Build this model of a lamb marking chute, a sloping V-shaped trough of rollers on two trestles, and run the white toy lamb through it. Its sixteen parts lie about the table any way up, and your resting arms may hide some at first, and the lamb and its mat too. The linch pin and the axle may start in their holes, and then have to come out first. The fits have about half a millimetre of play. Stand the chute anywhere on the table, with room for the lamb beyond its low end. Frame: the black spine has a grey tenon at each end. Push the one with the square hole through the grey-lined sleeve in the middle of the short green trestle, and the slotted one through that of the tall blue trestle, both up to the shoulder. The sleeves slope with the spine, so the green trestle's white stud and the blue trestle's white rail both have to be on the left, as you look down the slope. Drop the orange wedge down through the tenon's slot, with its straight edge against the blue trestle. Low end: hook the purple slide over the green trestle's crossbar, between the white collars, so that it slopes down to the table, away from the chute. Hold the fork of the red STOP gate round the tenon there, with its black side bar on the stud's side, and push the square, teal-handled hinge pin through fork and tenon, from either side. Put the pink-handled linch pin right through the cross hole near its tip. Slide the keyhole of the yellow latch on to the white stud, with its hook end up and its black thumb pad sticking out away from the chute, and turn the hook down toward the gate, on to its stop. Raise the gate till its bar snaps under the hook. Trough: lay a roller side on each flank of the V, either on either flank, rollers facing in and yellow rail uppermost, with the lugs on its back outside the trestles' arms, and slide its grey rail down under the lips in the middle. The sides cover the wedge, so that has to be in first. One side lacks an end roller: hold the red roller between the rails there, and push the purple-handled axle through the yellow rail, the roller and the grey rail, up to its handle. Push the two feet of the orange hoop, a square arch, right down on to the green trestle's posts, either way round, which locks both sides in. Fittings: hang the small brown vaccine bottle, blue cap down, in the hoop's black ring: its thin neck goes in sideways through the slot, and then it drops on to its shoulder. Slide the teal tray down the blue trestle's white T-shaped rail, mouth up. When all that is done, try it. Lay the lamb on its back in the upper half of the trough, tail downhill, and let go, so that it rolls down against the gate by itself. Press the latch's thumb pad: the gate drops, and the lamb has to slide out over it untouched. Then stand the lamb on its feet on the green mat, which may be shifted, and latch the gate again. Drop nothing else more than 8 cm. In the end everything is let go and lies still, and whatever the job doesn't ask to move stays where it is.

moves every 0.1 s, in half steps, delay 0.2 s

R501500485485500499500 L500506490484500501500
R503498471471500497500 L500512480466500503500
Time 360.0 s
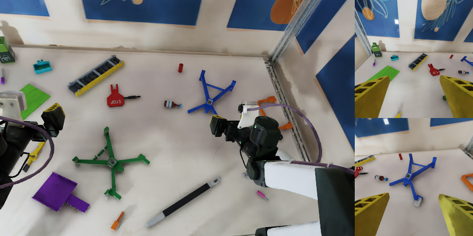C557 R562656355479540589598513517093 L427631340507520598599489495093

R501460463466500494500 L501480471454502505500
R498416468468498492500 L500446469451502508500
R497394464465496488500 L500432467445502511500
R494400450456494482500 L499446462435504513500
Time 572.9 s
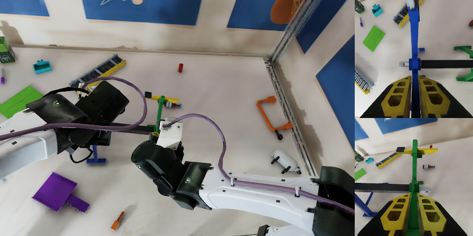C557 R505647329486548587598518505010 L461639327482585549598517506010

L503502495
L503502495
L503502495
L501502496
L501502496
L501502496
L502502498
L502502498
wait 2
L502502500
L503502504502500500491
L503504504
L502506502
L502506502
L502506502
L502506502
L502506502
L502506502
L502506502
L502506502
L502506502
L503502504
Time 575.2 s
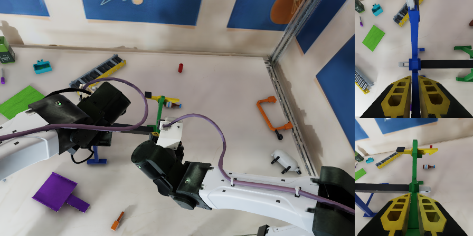C557 R505647329486548587598518505010 L461640327482585549598518506010

L503502504
hold
R500500498500498498517 L502500502500500500516
R500500498500498498517 L502500502500500500516
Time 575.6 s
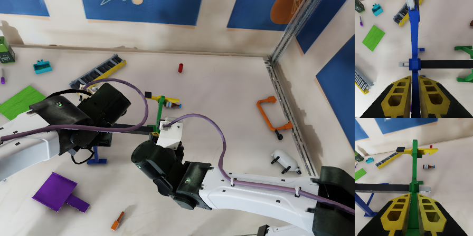C557 R505647329486548586598518506011 L461640327482585550598518506011

R500498500500498498514 L500502502498500500514
R496470511509504504500 L488506492493498503500
R495458517514506508500 L486506492493498505500
R495458517514508508500 L486506492493498505500
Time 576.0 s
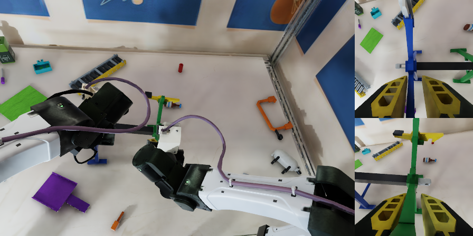C557 R506652326485554583599514509025 L463639328484584552599515506026

R495458517514508510500 L488506492493498503500
R493460516512508510500 L488504490493500503500
R492466512510504510500 L490502492494500503500
R493476507506502509500 L493500495
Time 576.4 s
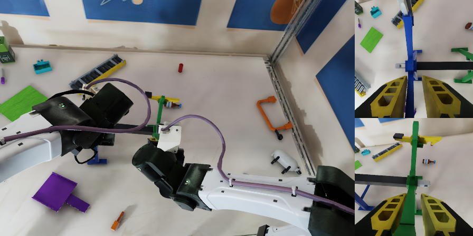C557 R506650328486552584599514507025 L462640328483584551598516506026

R496486503503502506500 L495498497
R498490502
R498492500
R500494498
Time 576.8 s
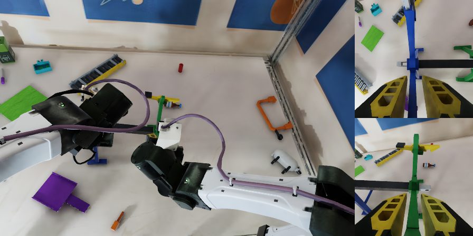C557 R505648329486549586599516506025 L461640327482585550598517506026

hold
hold
hold
R500504498
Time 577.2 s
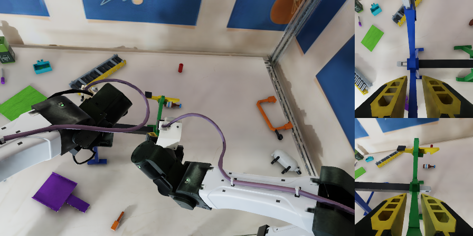C557 R505647329486549586598517506025 L461640327482585550598517506026

R500504498
R500504498
R500504498
R500504498
R500504498
R515500481497504496500 L494486481496498503510
R531498461496510491500 L486474460491494508510
R539486439496510489500 L491452443491496508505
R546476430496510489500 L497438431491498506500
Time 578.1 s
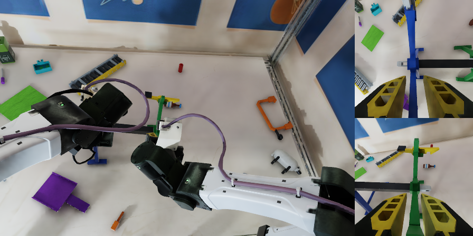C557 R505646326486549586598517506025 L461639326481586548598518506035

R543478439498508488500 L498440435493498505500
R549484448493504485500 L499442433494502501500
R552490453488500480500 L504448428492506500500
R554490453486496478500 L511446420491510498500
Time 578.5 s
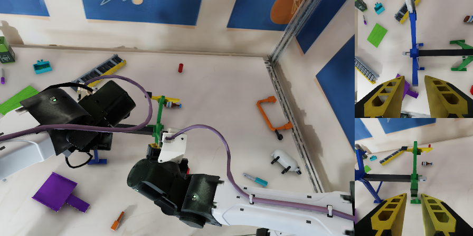C557 R508640316487550585598517506025 L463630318481587546598519505035

R570488464479490478500 L520450425493514493500
R589494477471486475500 L521460429492516491500
R589502487466484474500 L517474438493514493500
R592506492466482472500 L519484441492514491500
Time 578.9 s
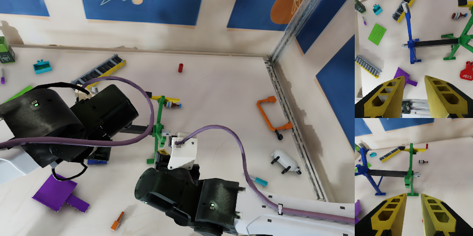C557 R515634311485556582599515508025 L467621309488588545599516496035

R588510489464478470500 L524492442492514489500
R583510488466478472500 L524496444493514487500
R579502489467476476500 L529516437493516485500
R577502487465474478500 L531538431491518485500
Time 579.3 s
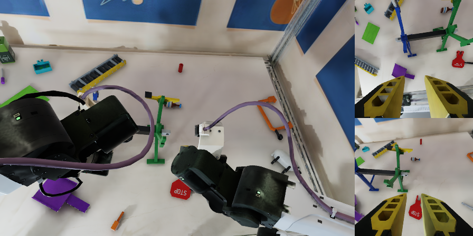C557 R532630313487567573599511508025 L471619300497590543599510486035

R575502488465474478500 L535556428489518486500
R573500486466472480500 L537566438489516488500
R569502487466472482500 L534572446491514487500
R569500487466472484500 L531578447492514489500
